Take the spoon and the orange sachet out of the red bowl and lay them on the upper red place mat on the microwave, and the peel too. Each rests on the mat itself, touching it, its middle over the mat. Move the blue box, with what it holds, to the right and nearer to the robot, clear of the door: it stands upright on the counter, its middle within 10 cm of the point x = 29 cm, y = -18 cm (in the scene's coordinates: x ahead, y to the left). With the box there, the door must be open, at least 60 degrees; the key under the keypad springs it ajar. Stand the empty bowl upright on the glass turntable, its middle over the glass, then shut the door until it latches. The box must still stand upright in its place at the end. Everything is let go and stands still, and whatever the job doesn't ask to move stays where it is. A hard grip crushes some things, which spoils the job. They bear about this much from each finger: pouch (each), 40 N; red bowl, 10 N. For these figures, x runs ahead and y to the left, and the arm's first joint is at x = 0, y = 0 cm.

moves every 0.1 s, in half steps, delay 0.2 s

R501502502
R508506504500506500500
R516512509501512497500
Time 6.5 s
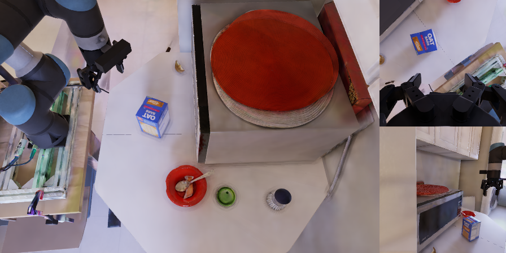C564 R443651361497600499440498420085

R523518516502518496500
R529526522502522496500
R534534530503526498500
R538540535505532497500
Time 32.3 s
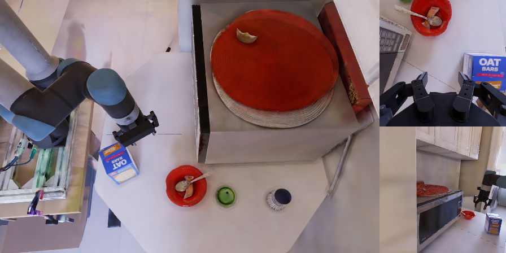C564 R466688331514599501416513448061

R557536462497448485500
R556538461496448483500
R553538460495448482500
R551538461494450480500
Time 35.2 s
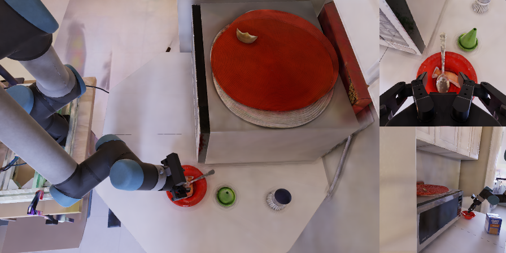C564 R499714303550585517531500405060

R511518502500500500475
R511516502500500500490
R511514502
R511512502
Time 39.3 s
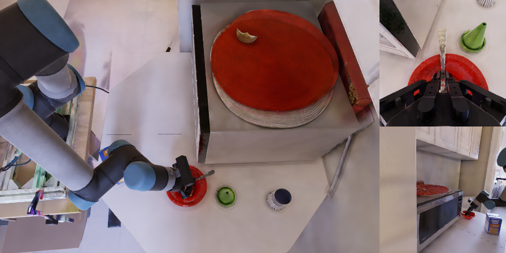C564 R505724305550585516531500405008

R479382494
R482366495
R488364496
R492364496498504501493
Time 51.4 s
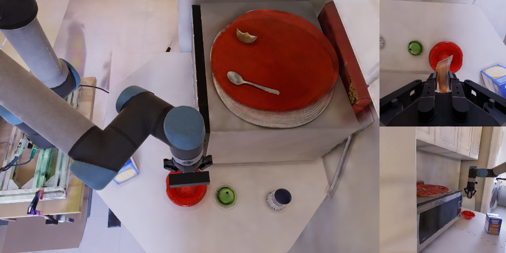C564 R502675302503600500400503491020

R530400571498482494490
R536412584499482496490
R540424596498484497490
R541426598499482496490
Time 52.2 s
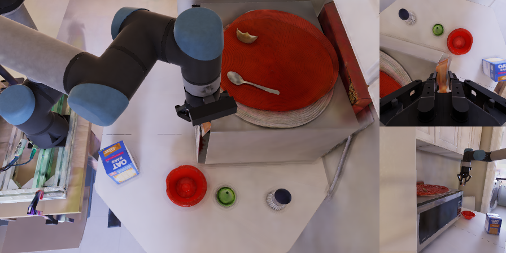C564 R512642328508600500405508469020

R534446581501488497490
R529458565501488497490
R518480534500494500490
R510494515
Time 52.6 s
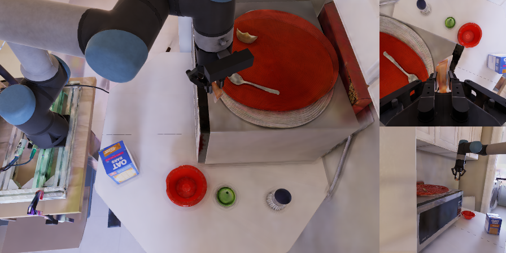C564 R518630344511599501409510460020

R503506501
R504504502
R504504502
R503504501
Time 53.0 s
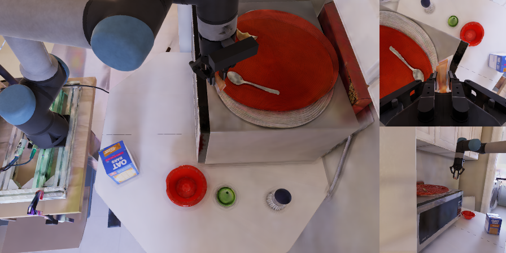C564 R520628347510599501409510459020

hold
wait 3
R528526546
R579582659
R611636769
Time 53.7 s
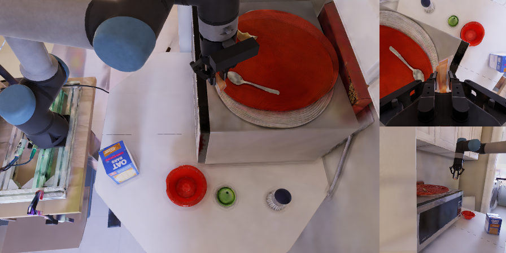C564 R520629348510599501409510459020

R575600707
R541570648
R513524556
R510518544
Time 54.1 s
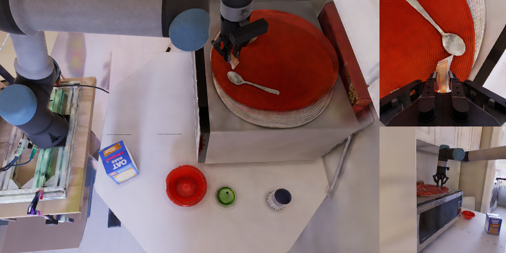C564 R535647383510600501409510459020

R502496499
R500494500
R500494500
R500496500
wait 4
R500496500499500498514
R500496500499500498514
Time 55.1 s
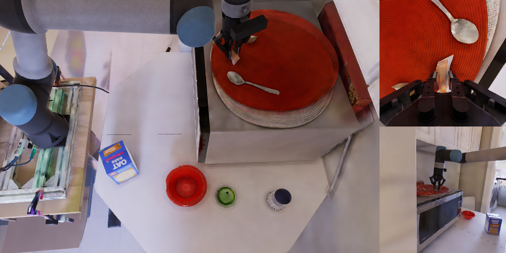C564 R536650389510599501409510459020

R500496500500500500514
R500498500500500500507
R500480500
R500462500
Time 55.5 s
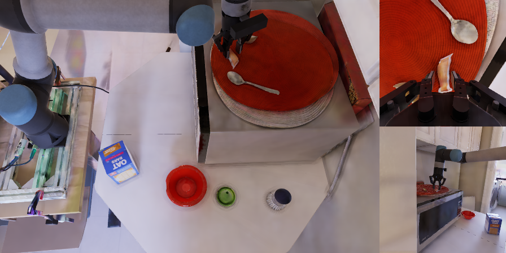C564 R536649389511599501409510459034

R500448500499494498500
R500444500498490497500
R500464500498490497500
R500484500
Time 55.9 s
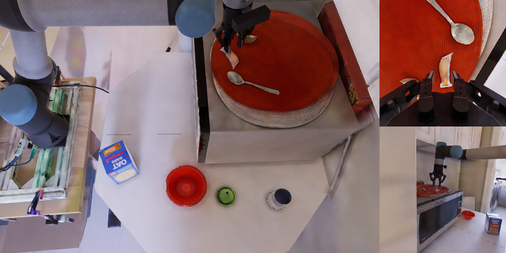C564 R536643389511599501410510457034

hold
hold
R495500496
R488502486499496498500
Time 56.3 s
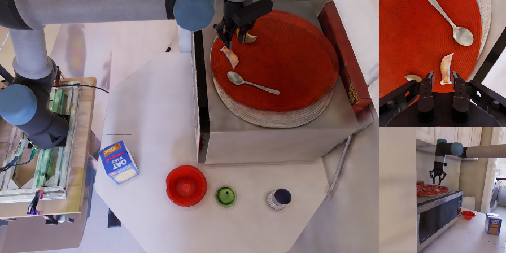C564 R536639389512599501412511454034

R476504468499490496500
R464510449498484494500
R450514435499480491500
R435520428498476489500
R422526422497472488500
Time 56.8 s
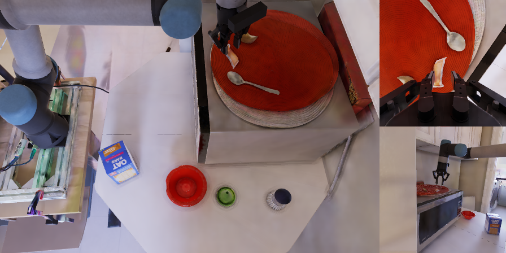C564 R532640383515599501416513448034

R409534421494470487500
R399544423494470487500
R389552430491468487500
R383558436490468485500
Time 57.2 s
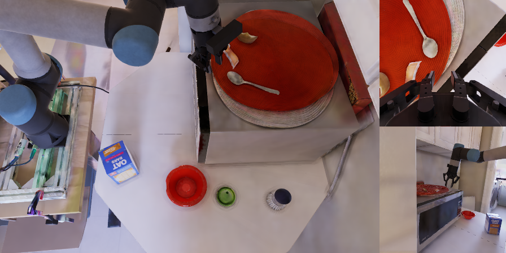C564 R518645370523597502427518434034

R383562446487468484500
R384566455487470487500
R390570465485472488500
R399568474486474490500
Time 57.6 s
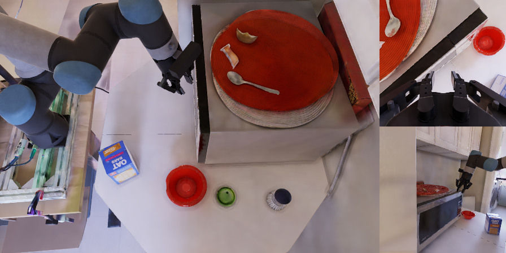C564 R497655359532595501444519420034

R411564482489478491500
R426554489490482492500
R444544492491486494500
R465528497495492496500
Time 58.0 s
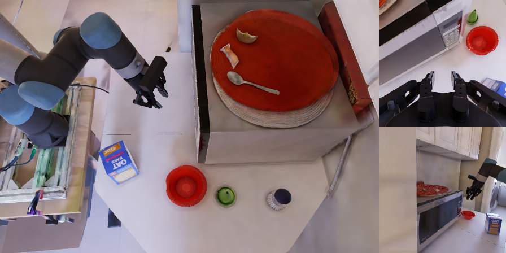C564 R479666354538593498459515410034

R484516498
R496506501
R499504498
R497504499
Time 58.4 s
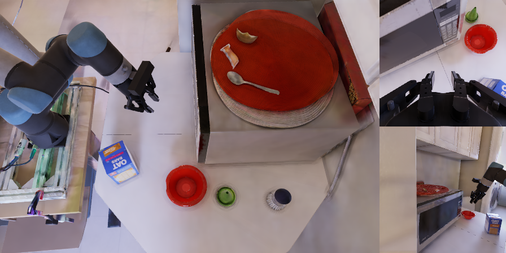C564 R473670353541591497463514408034

R497504499
R497506499
R500504500
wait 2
R507506496500498500500
R524520486499492498500
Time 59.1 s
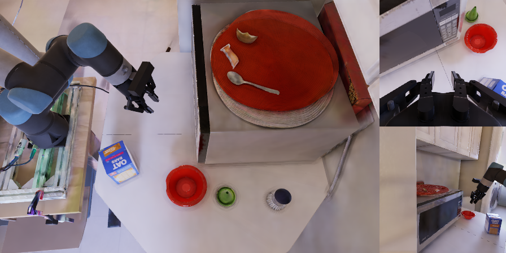C564 R473671353540591497463514408034

R550542474497484495500
R572564460496476493500
R584586449493470490500
R587602443492466488500
R580614440490466485500
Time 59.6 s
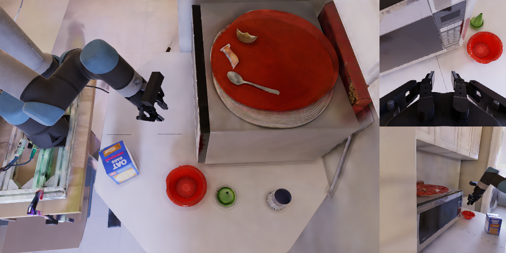C564 R482679348544590500474513404034

R568622440488466486500
R553620446488466486500
R540612455488468486500
R526598463489472488500
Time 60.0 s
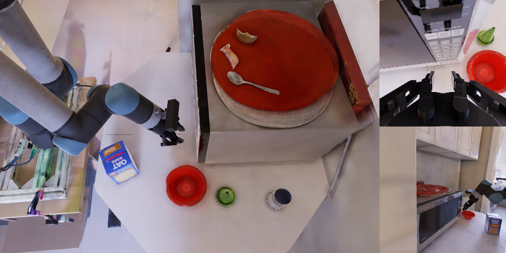C564 R495696339550586504493509401034

R514578474491480489500
R506550484494488494500
R503522493498494497500
R502506499
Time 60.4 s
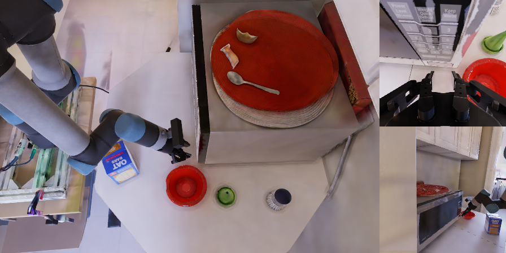C564 R501716331556582508513501401034

hold
hold
hold
hold
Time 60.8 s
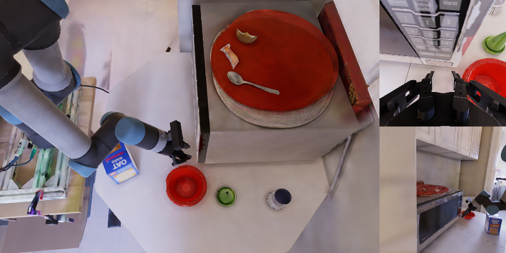C564 R501717331557582508515500401034

hold
R504504499500500500466
R510506501500500500466
R513506501500500500468
R513504501500500500483
R510504501
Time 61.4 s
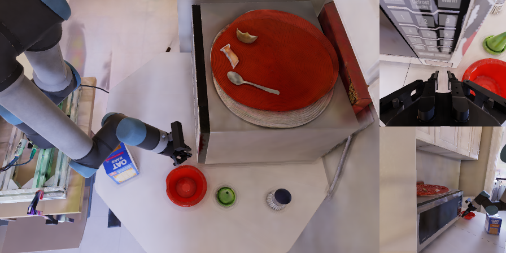C564 R502718331557582508515500401010

R510506501
R508506502
R508504502
R507502500
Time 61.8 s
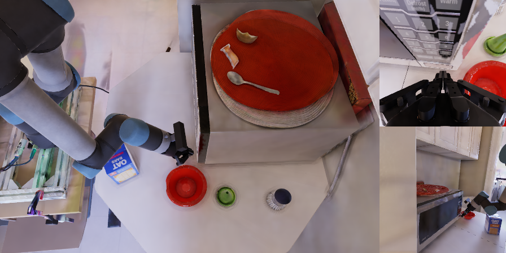C564 R504719331557582509515500401001

R507502500
R506502501
R506502501
R506502501
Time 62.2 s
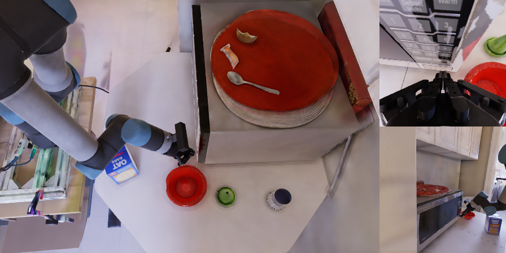C564 R505720331557582509515500401001

R506504501
R506504501
R507502500
R507502500
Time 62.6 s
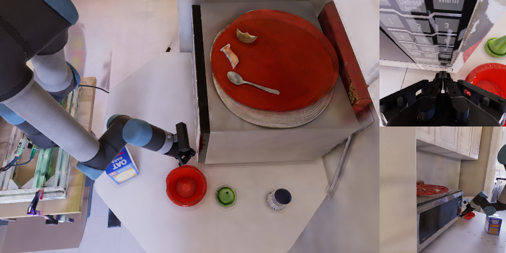C564 R506720331557582509515500401001

R506502501
R506502501
R506502501
R506500501
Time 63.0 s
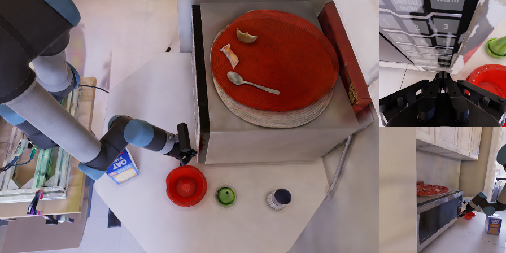C564 R507721331557582509515500401001

hold
hold
hold
hold
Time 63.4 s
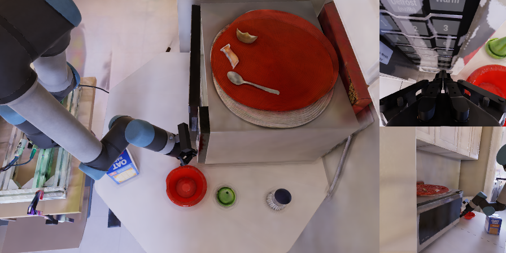C564 R507721331557582509514500401001

hold
hold
hold
hold
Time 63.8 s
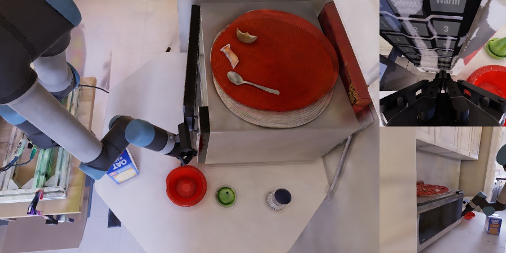C564 R507721331557582508515500401001

hold
R490476492500500500540
R481452482500500500540
R466418470500500500540
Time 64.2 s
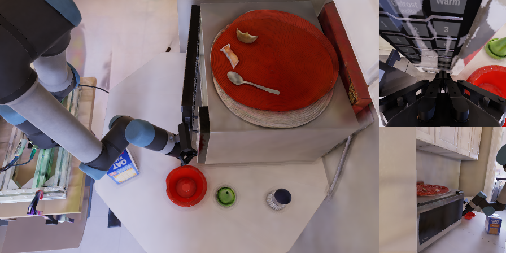C564 R507721331557582509515500401002

R459400463500500500536
R448392472495488503524
R444396484491476508511
R447412504486466512500
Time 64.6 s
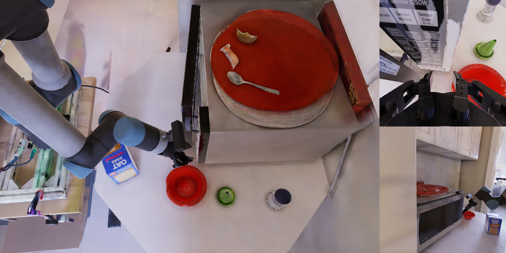C564 R502706326556582509515500401045

R452422510484464513500
R462430518484460513500
R466430520484460513500
R477430527484460513500
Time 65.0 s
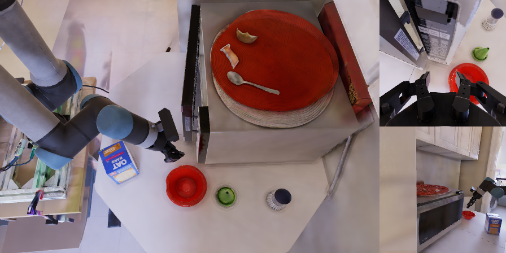C564 R493691326548587513535494407051

R480430532484462513500
R490428535486460514500
R491430537486460514500
R495430539484460513500
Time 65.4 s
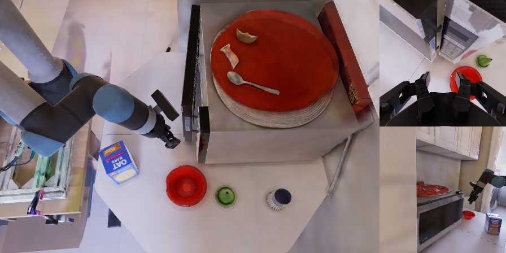C564 R489678331537592515558490419051

R495430539484462513500
R497428538484462513500
R498430540486460514500
R509436542484460513500
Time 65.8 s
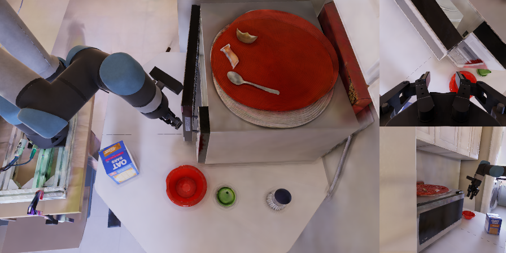C564 R488666339525596514577490437051

R519442543484460513500
R533450546484460513500
R536454548486460514500
R542458549486462514500
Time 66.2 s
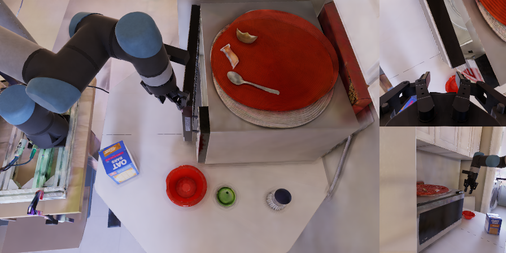C564 R490654346514599510591492459051

R541460547486462514500
R535466539489468512500
R528472532492472510500
R514488514496486505500
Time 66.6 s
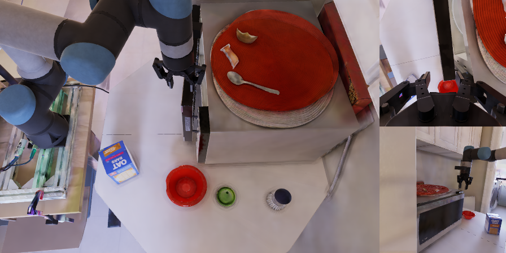C564 R497646355503600503598497483051

R506498506497494502500
R499504498
hold
hold
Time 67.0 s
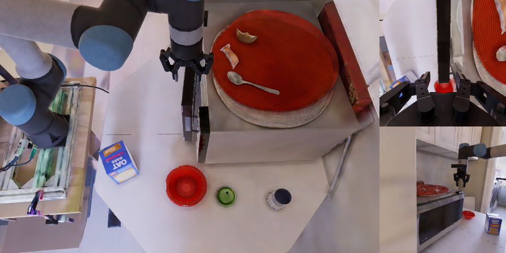C564 R500643358500600500600500492051

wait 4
R499512506
R499522510
R501530516
R501530516
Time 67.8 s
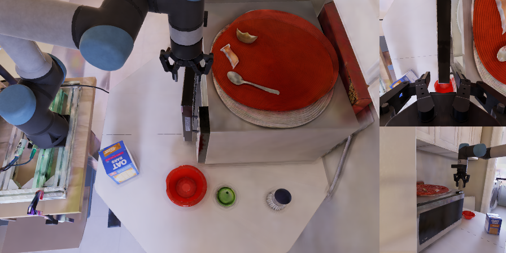C564 R500644359500600500600500492051

R500526514
R501526512
R502528513
R502534513
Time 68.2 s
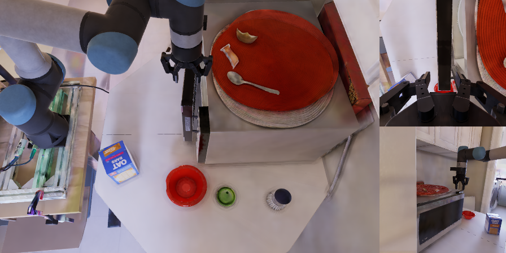C564 R500649361500600500600500492051

R502534513
R501534512
R502532513
R502532513
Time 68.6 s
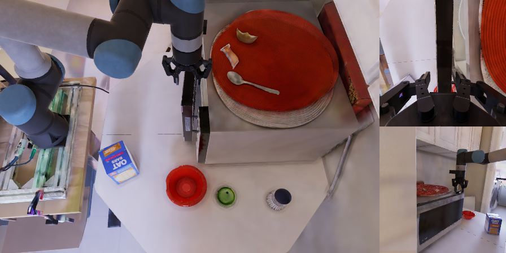C564 R501654363500600500600500492051

R501526512
R490518514500502500500
R481510518500506500500
R474508522500508500500
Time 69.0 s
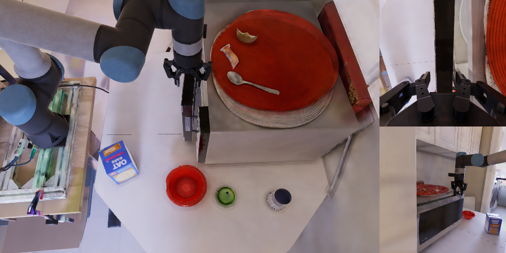C564 R501659365500600500600500491051

R475504524500510500500
R475504524500510500500
R475502524500510500500
R474502522502508499500
